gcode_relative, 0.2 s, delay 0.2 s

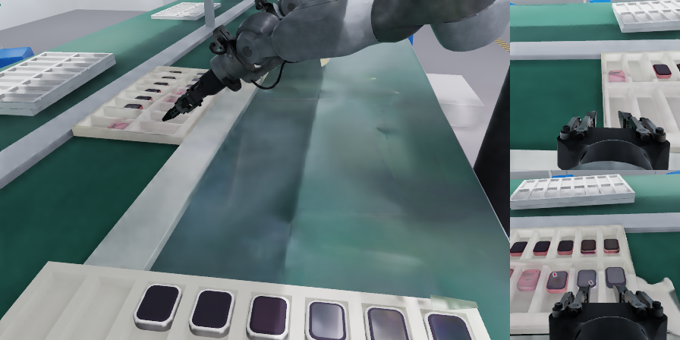R 791 -296 73, 80 1 -60, 0 -100 -1, 38. L 778 131 75, 80 0 -60, -1 -100 0, 36. Camera 408 864 425, 19 -82 -54, -98 -22 -1

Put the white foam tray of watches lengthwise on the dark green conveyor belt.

M2
